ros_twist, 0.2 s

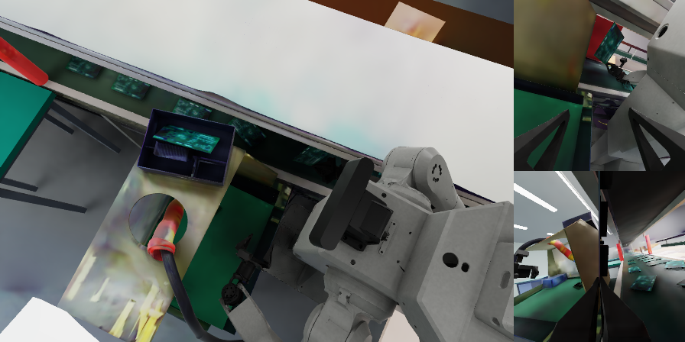R 202 -267 159, 85 33 42, 45 -86 -24, 2. L 239 116 208, 1 -98 -20, -94 -8 32, 89. Camera 244 141 1275, 13 -23 -96, -86 -51 0

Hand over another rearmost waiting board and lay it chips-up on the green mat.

right_twist: {linear: {x: -0.004, y: 0.014, z: -0.005}, angular: {x: -0.04, y: 0.06, z: 0.07}}
right_gripper: {position: 0.000}
left_twist: {linear: {x: 0.000, y: 0.000, z: 0.000}, angular: {x: 0.00, y: 0.00, z: 0.00}}
left_gripper: {position: 0.090}
